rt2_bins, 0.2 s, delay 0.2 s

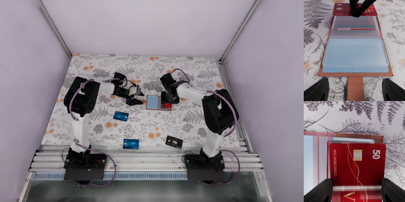R 353 -128 43, 28 3 -96, 0 -100 -3, 53. L 365 33 37, -6 -89 -45, -100 6 1, 58. Camera -110 4 850, 49 -4 -87, 0 -100 4

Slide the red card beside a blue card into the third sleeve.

0 128 128 124 128 128 129 124 128 128 128 128 128 128 97
